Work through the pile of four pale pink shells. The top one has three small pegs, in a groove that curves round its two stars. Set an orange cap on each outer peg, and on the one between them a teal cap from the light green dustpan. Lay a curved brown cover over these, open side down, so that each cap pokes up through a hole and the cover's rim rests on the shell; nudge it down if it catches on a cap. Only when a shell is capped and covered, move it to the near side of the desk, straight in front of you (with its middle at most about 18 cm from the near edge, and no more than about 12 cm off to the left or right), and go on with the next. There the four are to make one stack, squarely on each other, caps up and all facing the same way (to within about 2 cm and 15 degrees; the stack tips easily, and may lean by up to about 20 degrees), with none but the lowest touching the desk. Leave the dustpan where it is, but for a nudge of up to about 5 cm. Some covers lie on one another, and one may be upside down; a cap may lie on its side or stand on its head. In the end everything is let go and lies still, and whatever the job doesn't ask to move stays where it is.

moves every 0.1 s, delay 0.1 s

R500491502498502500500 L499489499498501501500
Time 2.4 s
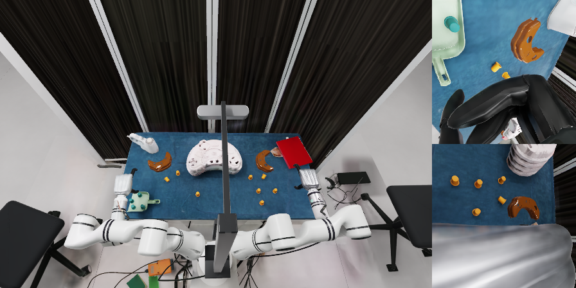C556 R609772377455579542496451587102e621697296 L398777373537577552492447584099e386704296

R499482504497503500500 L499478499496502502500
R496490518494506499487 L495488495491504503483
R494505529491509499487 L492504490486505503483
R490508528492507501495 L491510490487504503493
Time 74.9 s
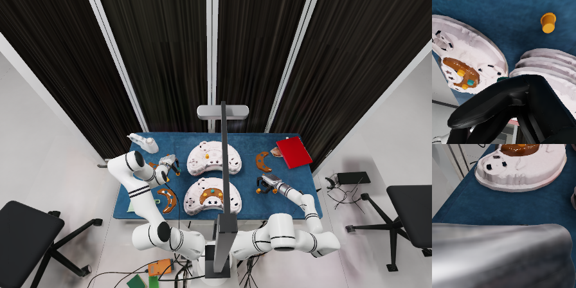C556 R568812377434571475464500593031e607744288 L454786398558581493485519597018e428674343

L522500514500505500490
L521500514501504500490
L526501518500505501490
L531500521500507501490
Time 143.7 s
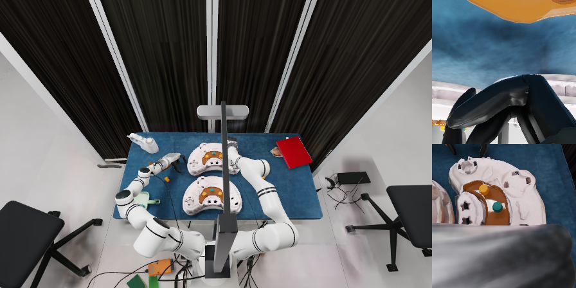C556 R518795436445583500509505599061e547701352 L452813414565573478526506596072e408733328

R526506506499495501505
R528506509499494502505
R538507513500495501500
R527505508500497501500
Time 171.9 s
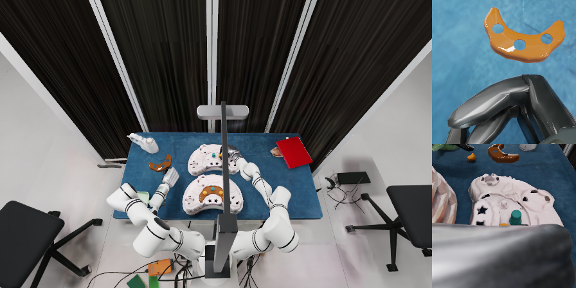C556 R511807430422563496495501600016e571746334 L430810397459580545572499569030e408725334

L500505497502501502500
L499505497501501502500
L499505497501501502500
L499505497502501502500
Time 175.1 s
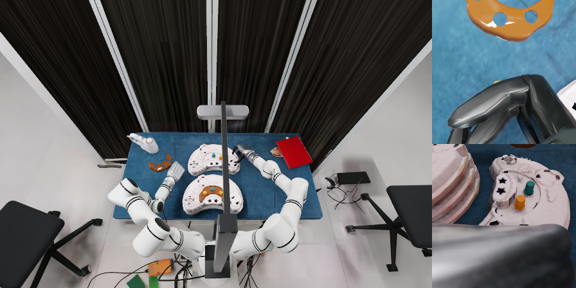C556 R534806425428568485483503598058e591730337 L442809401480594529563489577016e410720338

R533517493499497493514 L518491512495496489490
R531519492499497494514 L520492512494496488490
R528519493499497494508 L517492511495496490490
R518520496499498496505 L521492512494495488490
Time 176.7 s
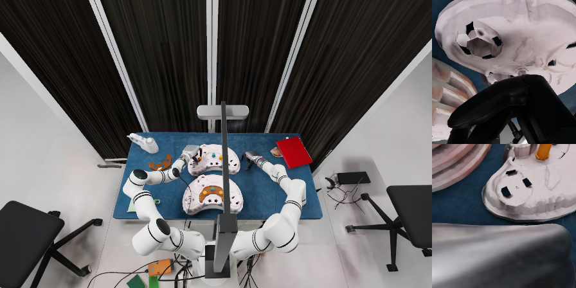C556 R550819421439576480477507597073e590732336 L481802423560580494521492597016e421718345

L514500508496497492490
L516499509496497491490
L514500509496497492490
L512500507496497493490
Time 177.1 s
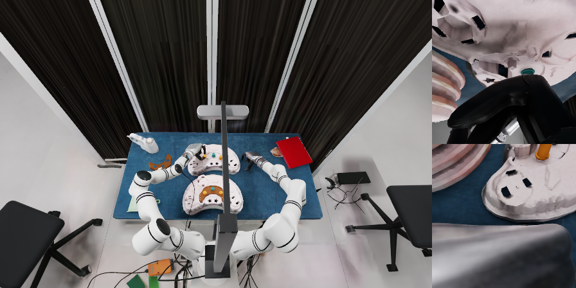C556 R550819421439576480477507597073e590732336 L488802427571570492515497599016e425723346

L508503504498498495490
L505505502499499497490
L503508501498499498490
L502507501499499498490
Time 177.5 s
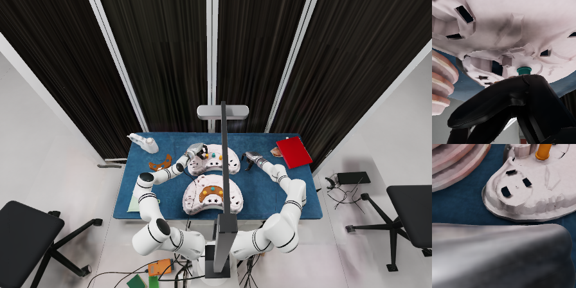C556 R550819421439576480477507597073e590732336 L490804428574567491513499599016e427727345

L502506501499499497490
L502507501499499497490
L501504501
hold
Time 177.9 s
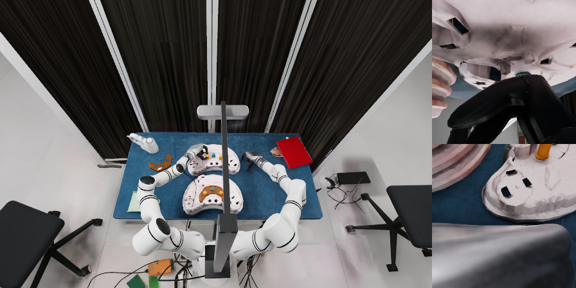C556 R550819421439576480477507597073e590732336 L491806429576565491512500599016e428730344

hold
hold
L500501501498500498490
L499502501497500496490
L498504501497499495490
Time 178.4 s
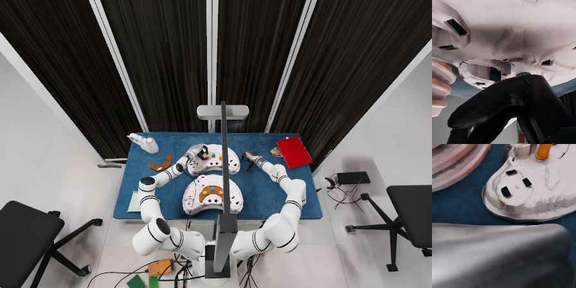C556 R550819421439576480477507597073e590732336 L491807429577563490512501599016e428733342

L498505501496499494490
L499505500497500496490
L499504500
L501503500500499499504
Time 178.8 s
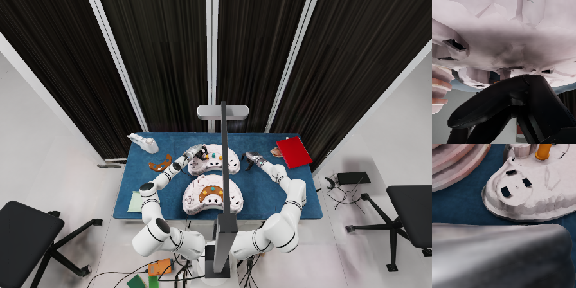C556 R550819421439576480477507597073e590732336 L490808429580558488512504599016e430739340

L501502500
L500501500500500500520
L499500500500500500520
L499500500500500501509
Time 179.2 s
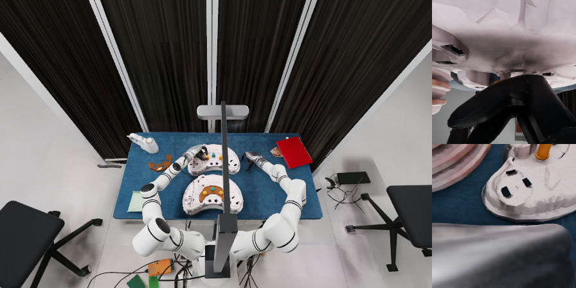C556 R550819421439576480477507597073e590732336 L490809429581558489511504599022e430739339

L500500500500501501505
L498489501501501502500
L496479500501499503500
L479486499502499511506
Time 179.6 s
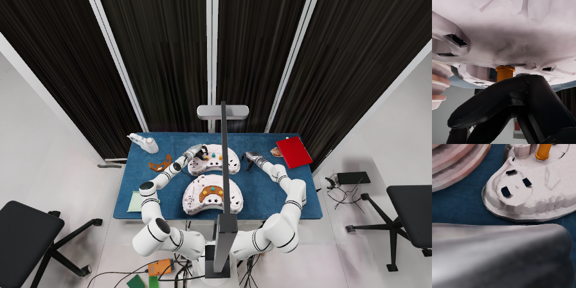C556 R550819421439576480477507597073e590732336 L490804429581557490510504599024e428732342

L465496497502498515506
L463499498501497514505
L465500498500497513506
L464501497500496513506
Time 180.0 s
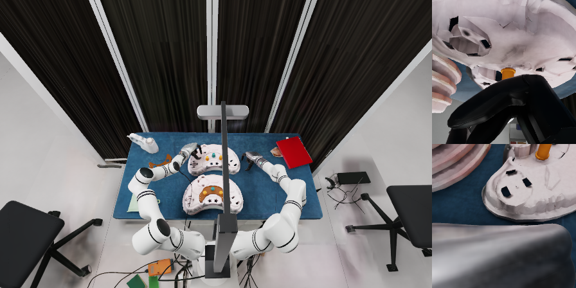C556 R550819421439576480477507597073e590732336 L478803428570571493505505600027e426715348

L465502498501495512505
L465501498501495513507
L463502497500495514506
L466501498501496512505
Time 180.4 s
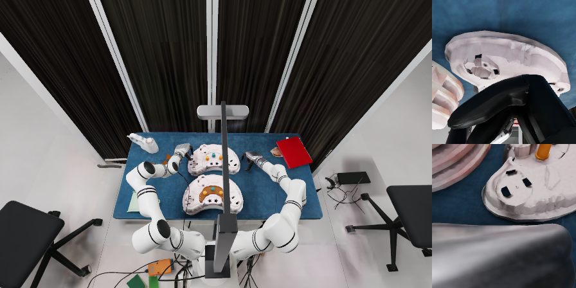C556 R550819421439576480477507597073e590732336 L464805427556583498497504600030e429707351

L466501499501496512506
L463501498500495513506
L465500499500495512505
L465500498501495512507
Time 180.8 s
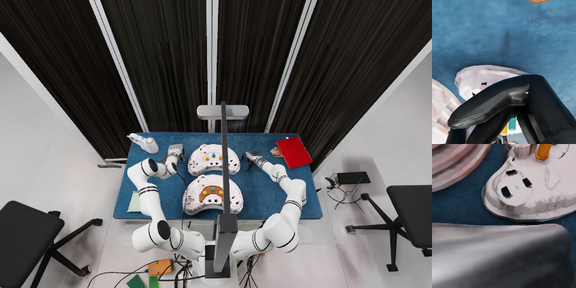C556 R550819421439576480477507597073e590732336 L450805426542591502490503599032e432703352

L463501498501495512507
L465502498501495512505
L465502497501498511507
L464502496501501510507
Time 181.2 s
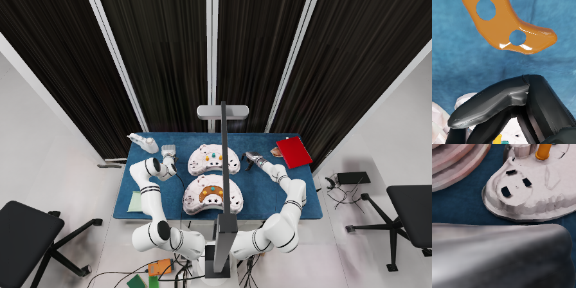C556 R550819421439576480477507597073e590732336 L439806426528596505485500599036e434703352

L459503494501501510506
L473501496500500506505
L474501495501507503509
L468502493501514502508
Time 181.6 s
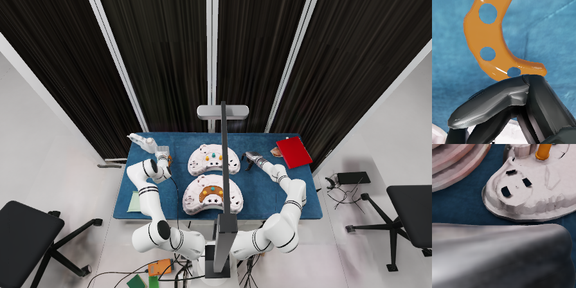C556 R550819421439576480477507597073e590732336 L428807424519598505493496600041e428704350

L467504490500508502506
L470503492501510501508
L475502493501515499508
L471502492500508501506
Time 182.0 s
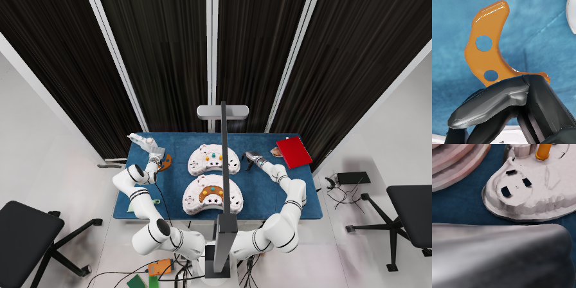C556 R550819421439576480477507597073e590732336 L419809421520598503509496599045e417707345

L475501495501507502508
L482501497501509500507
L477503494500508502505
L482502496501507502500
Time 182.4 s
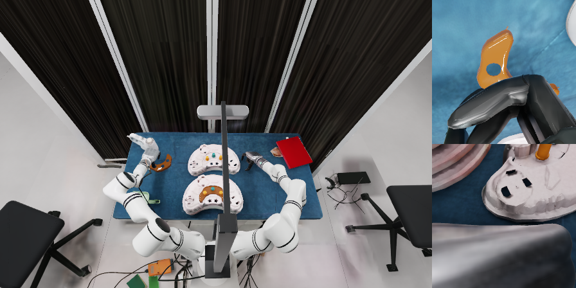C556 R550819421439576480477507597073e590732336 L410809419520598500523495597049e409711338

L489501498501504501500
L492504498500502501505
L496506498500502501505
L495508498500502501505
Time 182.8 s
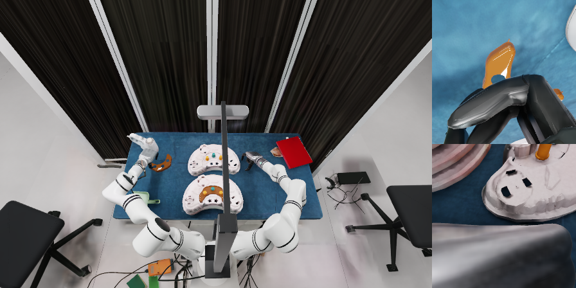C556 R550819421439576480477507597073e590732336 L407811418519598501528494596050e408714337

L495508498
L495507498500502502500
L496506498
L497503498
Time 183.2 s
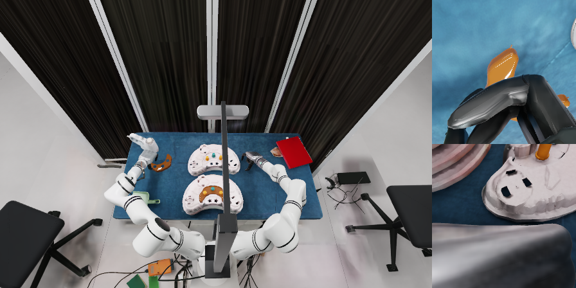C556 R550819421439576480477507597073e590732336 L406813418518598500530494595051e408717337

L498501499
hold
hold
hold
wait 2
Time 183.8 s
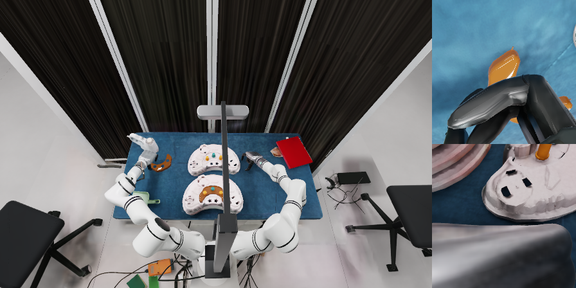C556 R550819421439576480477507597073e590732336 L406814418518598500530494595051e408718337

hold
hold
L500505499
L501510498499499499500
L502514496
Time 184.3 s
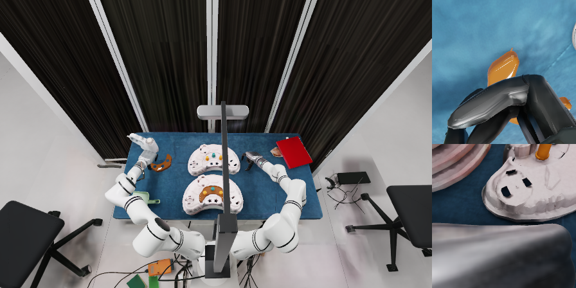C556 R550819421439576480477507597074e590732336 L406815418518598500529494595051e409719337

L501514496
L500512497
L500510498
L500506499499500501492
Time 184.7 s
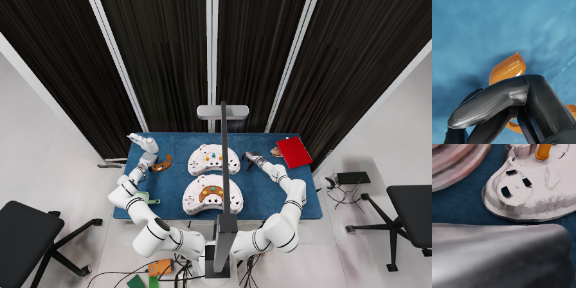C556 R550819421439576480477507597074e590732336 L406819417519598500529495596051e410723336

L500504498499500501492
L501501499499500500465
L500500499500500500468
L500501499500500500484
